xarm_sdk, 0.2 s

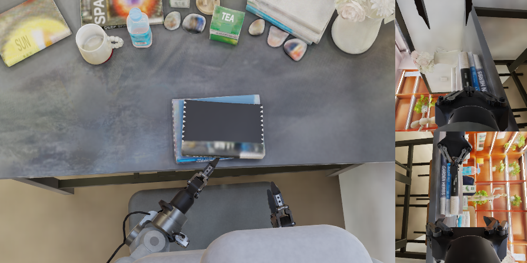R 216 -153 102, 97 21 -13, 13 3 99, 88. L 303 -28 54, 72 -67 -18, -13 12 -98, 0. Camera 117 36 1325, 20 -1 -98, -7 -100 0
right.set_servo_cartesian([216.1, -152.9, 101.7, 97.4, 0.0, 102.2])
right.set_gripper_position(836)
left.set_servo_cartesian([303.0, -28.2, 53.8, -100.2, 0.0, -132.7])
left.set_gripper_position(0)

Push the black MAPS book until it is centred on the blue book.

right.set_servo_cartesian([213.6, -152.4, 97.7, 98.1, 0.1, 102.7])
right.set_gripper_position(846)
left.set_servo_cartesian([302.7, -21.5, 60.0, -100.0, 0.0, -132.6])
left.set_gripper_position(380)
